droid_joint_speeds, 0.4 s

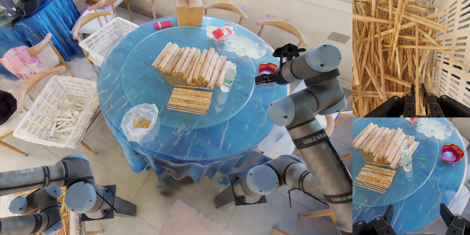R joints -72 -53 -113 -77 83 17, 370 -450 417, 47 2 -88, -2 -100 -3, 88. L joints 24 -136 -151 18 90 99, 5 708 -176, 0 0 -100, 26 -97 0, 16. Camera -139 -17 1063, 50 -3 -87, -9 -100 -2

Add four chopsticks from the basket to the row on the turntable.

[0.00, 0.00, 0.00, 0.00, 0.00, 0.00, 0.00, 0.00, -0.12, 0.03, 0.08, 0.00, 0.00, 0.82]
